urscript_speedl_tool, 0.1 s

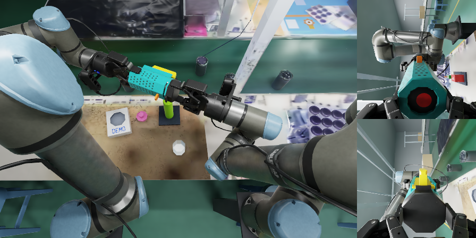R -18 440 298, -91 0 42, -1 100 -1, 69. L -126 443 348, 91 -2 -42, 1 100 -2, 69. Camera 749, -1 91 41, 100 1 0

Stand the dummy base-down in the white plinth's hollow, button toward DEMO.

speedl(in_tool([0.000, 0.000, 0.000, 0.00, 0.00, 0.00]), a=5) # right
rq_move(0) # right
speedl(in_tool([0.000, -0.005, 0.005, 0.02, 0.01, -0.03]), a=5) # left
rq_move(171) # left
